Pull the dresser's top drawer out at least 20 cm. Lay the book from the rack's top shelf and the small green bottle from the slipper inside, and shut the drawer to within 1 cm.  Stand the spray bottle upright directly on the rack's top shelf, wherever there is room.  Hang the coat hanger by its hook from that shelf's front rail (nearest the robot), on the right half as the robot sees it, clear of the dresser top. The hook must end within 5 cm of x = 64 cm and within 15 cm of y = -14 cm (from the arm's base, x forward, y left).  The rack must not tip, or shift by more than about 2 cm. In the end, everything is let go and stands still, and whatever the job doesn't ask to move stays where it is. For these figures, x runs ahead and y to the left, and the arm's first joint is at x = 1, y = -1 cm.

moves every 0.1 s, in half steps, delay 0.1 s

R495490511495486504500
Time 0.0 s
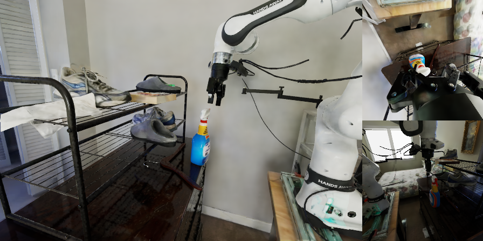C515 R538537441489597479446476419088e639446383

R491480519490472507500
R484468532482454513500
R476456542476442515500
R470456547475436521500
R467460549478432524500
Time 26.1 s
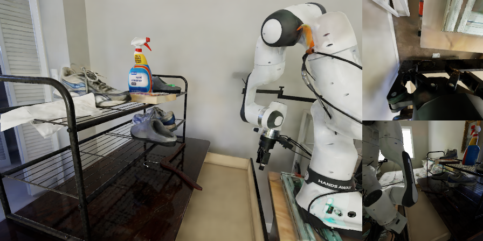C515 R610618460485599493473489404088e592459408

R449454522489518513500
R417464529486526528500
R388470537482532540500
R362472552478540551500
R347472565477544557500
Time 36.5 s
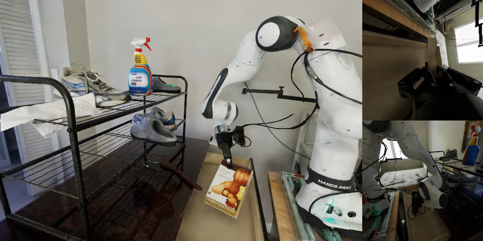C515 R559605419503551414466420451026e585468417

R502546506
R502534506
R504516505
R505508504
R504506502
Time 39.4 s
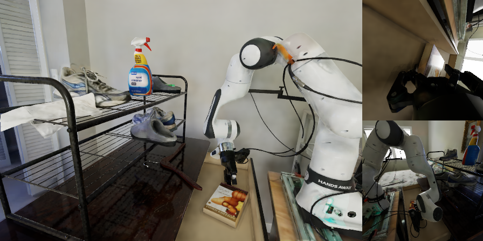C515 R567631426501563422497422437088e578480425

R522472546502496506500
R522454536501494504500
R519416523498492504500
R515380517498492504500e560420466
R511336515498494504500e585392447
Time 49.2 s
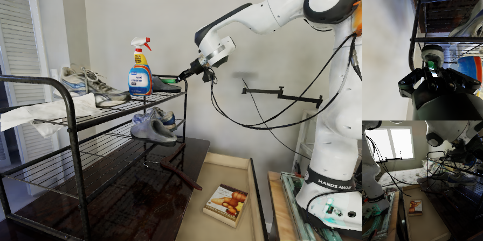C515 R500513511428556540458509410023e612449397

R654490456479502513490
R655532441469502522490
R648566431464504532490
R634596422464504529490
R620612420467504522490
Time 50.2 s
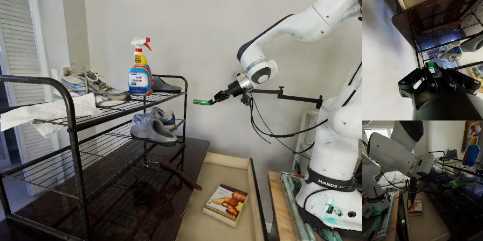C515 R546546487424560526453477415023e639446386

R586636434491502477490
R587638439492502476490
R588640441492502476490
R585646447491502474490
R586652452491502474490
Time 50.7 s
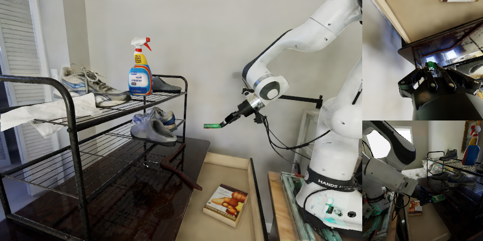C515 R561573471433571521450478416023e637446388

R576656464492502476490
R564662475493502478490
R544668492495500484490
R530676508498500487490
R521674525500500490490
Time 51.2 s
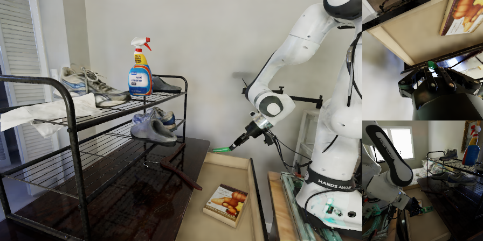C515 R571600459440578518448479417023e620449399

R516672538501500492490
R512648543501500492490
R509626543501500492490
R504598536
R499574533
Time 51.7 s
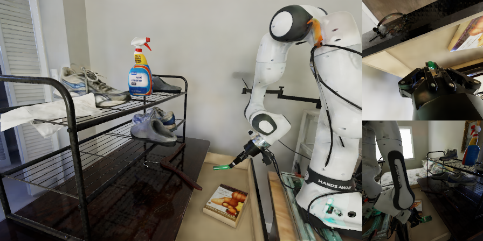C515 R573621460443580518447481417023e597459414

R499550528
R499530528e463534520
R497518527e475524513
R497510527
R499508526
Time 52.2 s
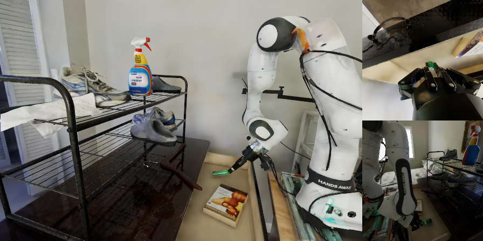C515 R573628461444581517448481417023e590465419

R499508523
R500508520
R499508513
R499506506
R500504500
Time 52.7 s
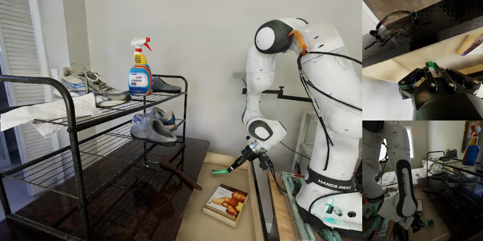C515 R573628464443580519447482417023e589466420

R500502497
R502502496
R502502496
R502502496
R502502496
R502502496
R502502496
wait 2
R502500499498500501522
R502498499500500500522
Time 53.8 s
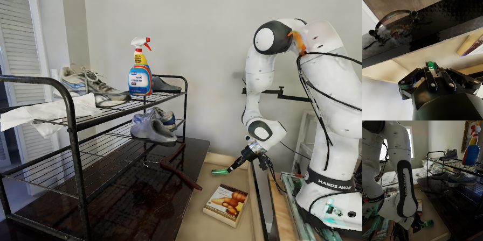C515 R573629464444580518447482417023e588467420

R502500499500500500522
R500498500500500500515
R503466500501500502506
R507434500
R522406503
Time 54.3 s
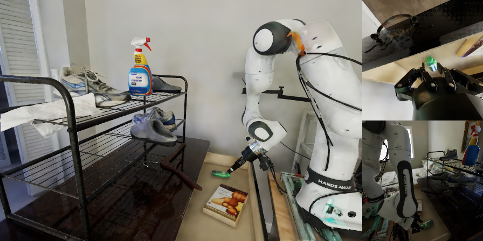C515 R574629464444581518447482417045e589466419

R536384506502500506500
R571382512501498504500
R602390517498498501500
R629420514497494482490
R643446509494490465490
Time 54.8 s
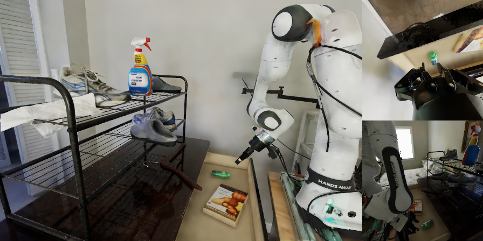C515 R589615468448584515448483417043e604456413

R633470499492486456485
R619486497492486452493
R589504497494488462493
R566516496496490471500
R542538496499494481500
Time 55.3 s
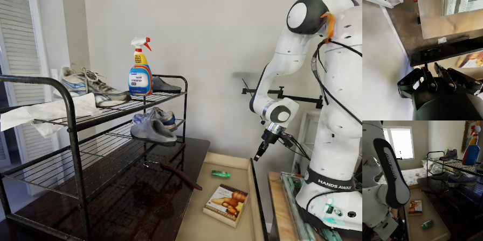C515 R610613468471595508451492413027e611453411

R530558498498496487500
R520574503500496490500
R510584507500494493500
R508566511499494496500
R508546514500494497500
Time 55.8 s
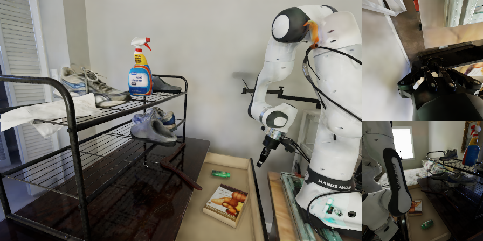C515 R613621466476597507450494414027e603458417

R505524516
R499508516
R495502514504496505500
R495498511504496505500
R496498508
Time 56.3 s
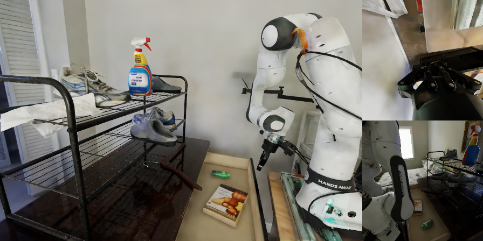C515 R615626467478597506451494413027e597463421

R498498504
R497498502
R496498501
R496498498
hold
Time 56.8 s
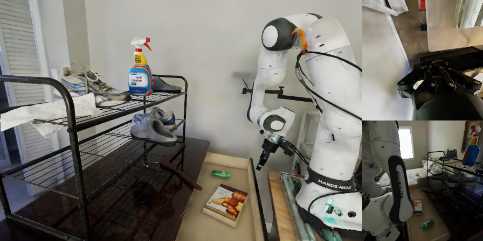C515 R614626468477597506452494412027e598463422

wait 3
R488498501
R476498505
R467498509
R459498512
R453500514500502500500
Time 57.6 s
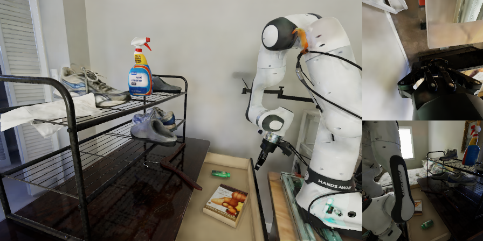C515 R612626469476597507453494412027e598463421

R444500519501502502500
R419500528503498508500
R396502534507494512500
R378504540509492516500
R367504545511490519500
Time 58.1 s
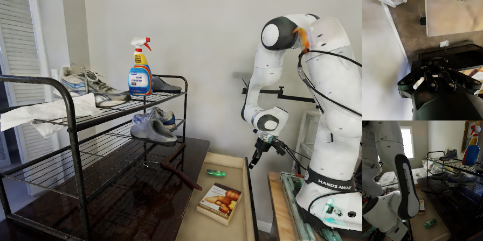C515 R601626472472596509455495411027e595463421

R363506546513488521500
R364506548511486522500
R366508547511486522500
R370510546513486521500
R372510545513486521500
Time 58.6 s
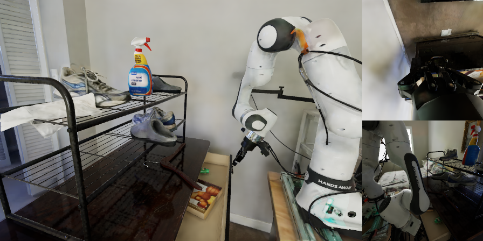C515 R581625478460591513461496408027e591465420

R373512546513486521500
R374512545511486519500
R373512546511486519500
R388512540511488515500
R401512538509490513500
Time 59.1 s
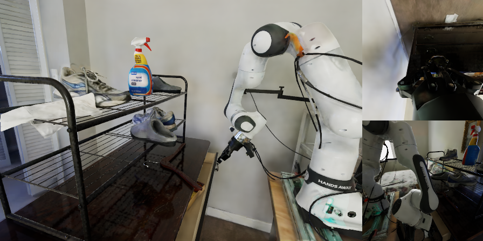C515 R561626484448584516469499405027e586469422

R421512531506492508500
R436512525504496505500
R436512525e458532494
R429514525e456534490
R440514519
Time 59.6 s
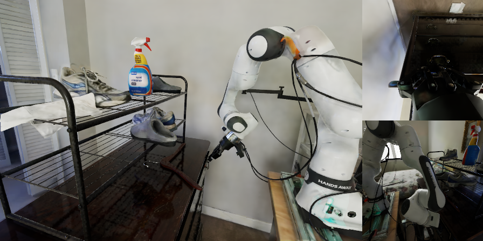C515 R548625489443580517472501404027e582473422

R455514516
R482514506
R500500500500500500500
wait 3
R518478494
R536456488
R545434474499494498500
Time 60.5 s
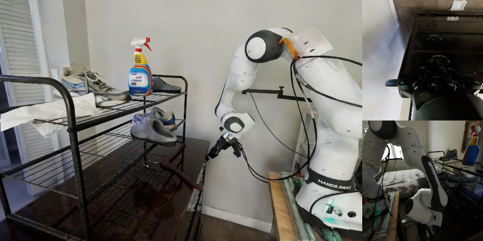C515 R546624490443580518472502404027e583472421

R550422461496488495500
R531416438494474492506
R511416420491464487506
R491420407488456484509
R482424401486452481500
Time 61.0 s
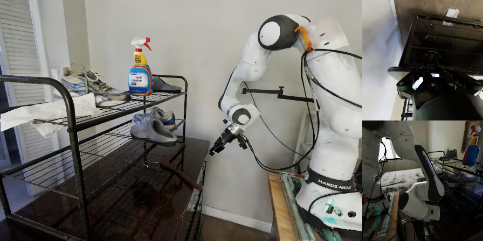C515 R550613484443582508487501401033e591463416

R478430399487450479509
R479434401489450478505
R482436401491448477510
R482438401492446476505
R483442399498444474511
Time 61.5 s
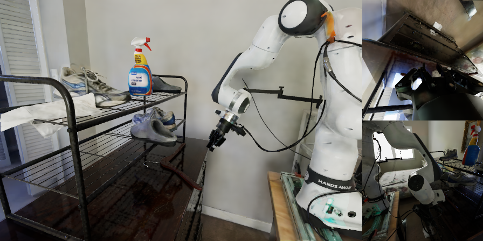C515 R542599467456588483526494404046e601454406

R484444397503442473506
R487454398513442471505
R491462403520442470500
R495476412530444473500
R498486422538446474500
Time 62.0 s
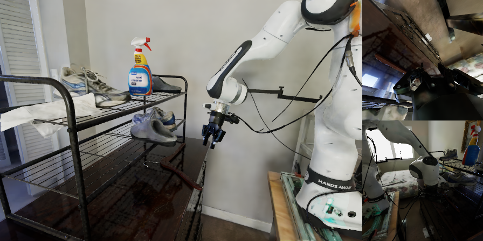C515 R538590452478595477558494419052e608450399

R501494434543452478500
R501500440544456482500
R500502446544460485500
R499502448542460486500
R498502450541462488500
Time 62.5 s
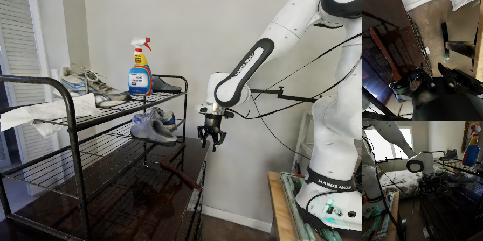C515 R537589440498600501583503445052e614447393

R496500451541462488500
R495500449541460488500
R494500448542458486500
R494500445547454486500
R497500445550452483500
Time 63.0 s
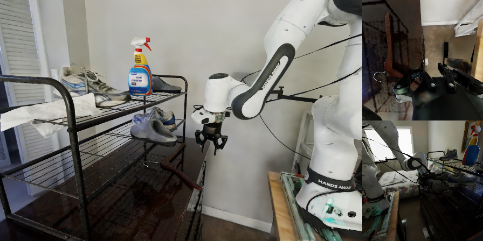C515 R536589432503597525595505470052e616447390

R497498442553450481500
R495498442554448483500
R487498442554446483500
R480502443554446485500
R453514445542442494500
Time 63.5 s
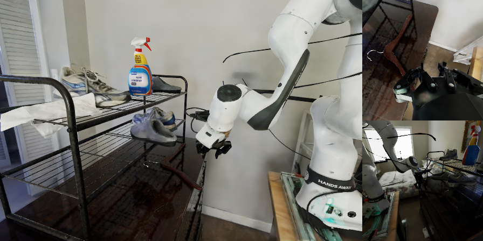C515 R535589421500583555600496506052e613447386

R425528448530438500500
R396542457515438507500
R376552462504440512500
R378554466494448512500
R392556470488458511500
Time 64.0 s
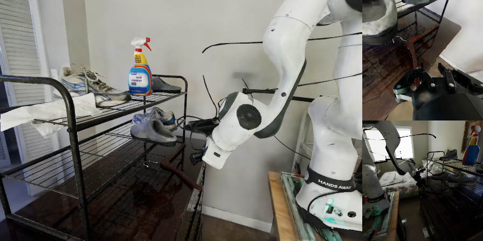C515 R521591413474573563589494544052e605449384

R427546482490474507500
R456536488491486504500
R477528489492494503500
R486520488494498502500
R490516490495498504500
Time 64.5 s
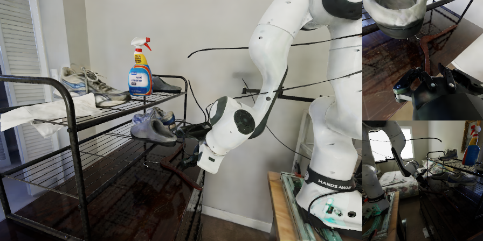C515 R511595411464574557582497557052e597452386

R493516490495498504500
R494516492
R496512495
R496506495
R498502497
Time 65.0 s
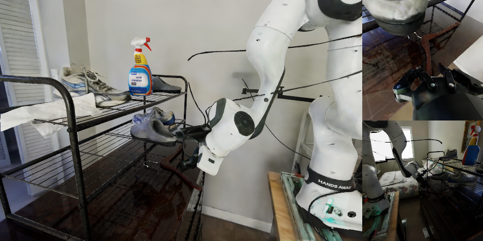C515 R510598410462574555582499557052e595452387

R498498497
hold
hold
hold
hold
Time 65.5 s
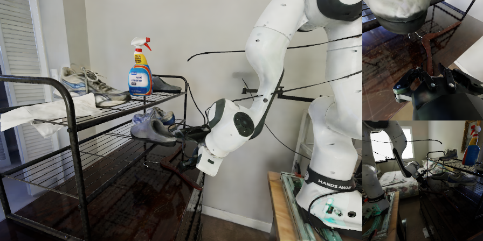C515 R509598410462574555582499558052e594453387

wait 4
R499510506
R498520511
R496532515500502500493
R495544516499504498493
R490548517499504498491
R487550517
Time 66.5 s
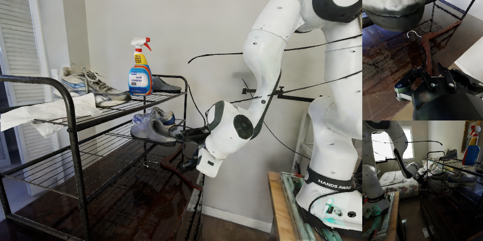C515 R510600411462574555582500557045e592454387

R489540513
R493528510
R494516509
R496508508
R496506508
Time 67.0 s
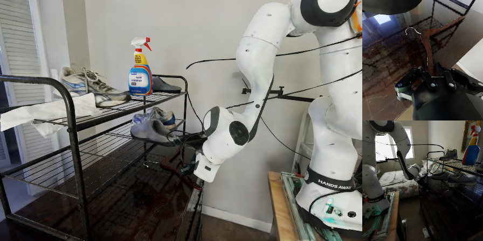C515 R508605413463575555582499557042e587457388

R498506507
R498504504
R500504500
hold
hold
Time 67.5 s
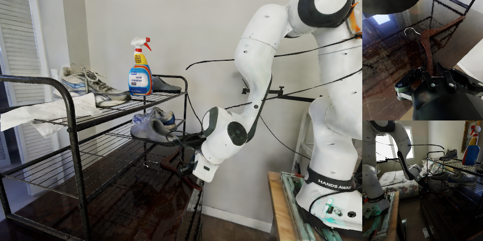C515 R508606414463575555583499556042e586457389

hold
hold
hold
hold
hold
R501498502500500500460
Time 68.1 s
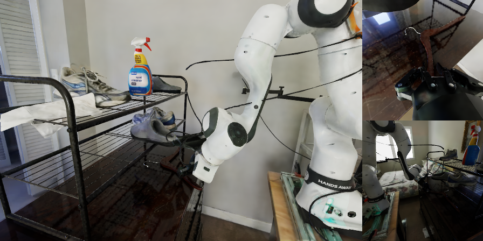C515 R508606413463575555583499556042e586457389

R501498502500500500460
R500498500500500500460
R500498500500500500470
R500498500500500500480
R502498499500500500481
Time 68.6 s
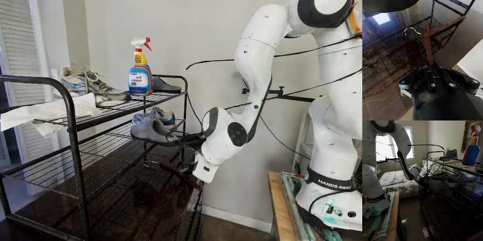C515 R508606413463575555583499556019e587457389

R514482509501502502481
R529466519501506502481
R543458525500520507490
R557454530498532511490
R572450531497550517490
R584450533497562522490
